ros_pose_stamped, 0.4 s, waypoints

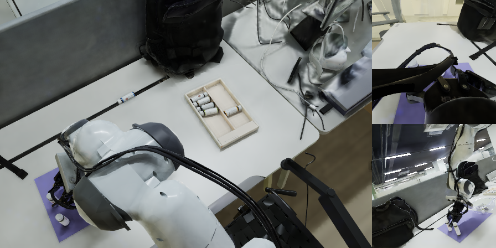R 577 264 47, 14 84 -53, 99 -16 0, 44. Camera 37 102 1117, 41 -30 -86, -59 -81 0
pose: {position: {x: 0.5771, y: 0.2637, z: 0.0474}, orientation: {x: -0.667, y: -0.564, z: -0.370, w: 0.316}}
gripper: {position: 0.0438}

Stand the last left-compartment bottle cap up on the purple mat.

pose: {position: {x: 0.5681, y: 0.1264, z: 0.1036}, orientation: {x: -0.726, y: -0.581, z: -0.289, w: 0.225}}
gripper: {position: 0.0436}
